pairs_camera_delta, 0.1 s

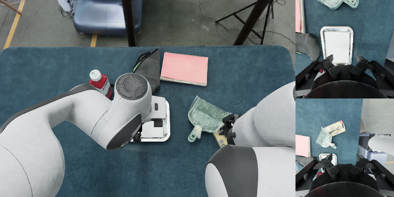R 205 137 547, -1 41 91, 1 91 -41, 85. L -36 89 752, -1 35 93, 1 94 -35, 84. Camera 864, -1 -38 -93

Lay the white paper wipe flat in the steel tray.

L: position x=+1 y=+11 z=-2 rotation rx=-1.5 ry=+1.0 rz=+0.1 grip=+1
